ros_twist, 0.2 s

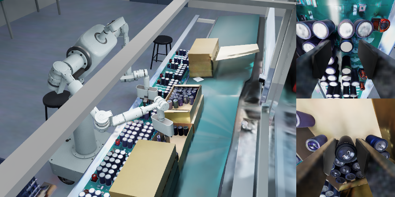R 586 -232 138, 17 1 -99, 88 -46 15, 34. L 336 130 102, 1 11 -99, -100 0 -1, 47. Camera 928 -1468 1339, -29 77 -56, 94 35 0

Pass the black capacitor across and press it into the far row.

right_twist: {linear: {x: -0.009, y: 0.011, z: 0.053}, angular: {x: 0.46, y: -0.03, z: 0.35}}
right_gripper: {position: 0.024}
left_twist: {linear: {x: 0.007, y: -0.048, z: 0.044}, angular: {x: -0.44, y: 0.03, z: 0.00}}
left_gripper: {position: 0.047}
